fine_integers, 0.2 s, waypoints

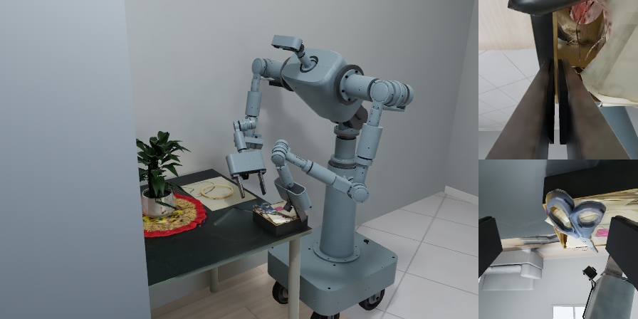R 406 69 116, 14 63 -76, -98 22 0, 87. L 300 258 54, -43 1 -90, -2 -100 0, 2. Camera 1384 1421 873, -52 -78 -34, -83 56 0
40551,6890,11647,-15803,19798,5814,8654,29982,25775,5370,-30563,339,6849,208

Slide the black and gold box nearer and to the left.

40496,7026,11520,-15793,19951,5773,8615,28625,27777,5369,-30453,1351,6786,0
